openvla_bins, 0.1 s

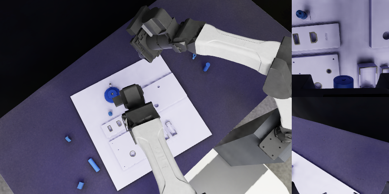R -1 -161 862, -58 -9 81, 50 -83 26, 45. L -1 133 799, -5 19 98, 90 -42 13, 29. Camera 880, 0 -30 -95

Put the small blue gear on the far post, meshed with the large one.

147 123 134 128 130 136 149 136 126 134 128 127 130 0
